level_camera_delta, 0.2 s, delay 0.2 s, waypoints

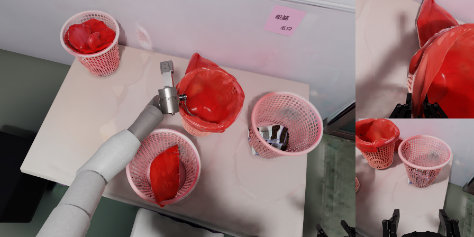R 466 826 -2, -10 56 82, 99 -2 13, 70. L 1 964 511, 16 85 50, 97 -22 7, 17. Camera 1256, 0 92 39, 100 0 0

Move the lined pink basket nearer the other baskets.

L498510498501499498483
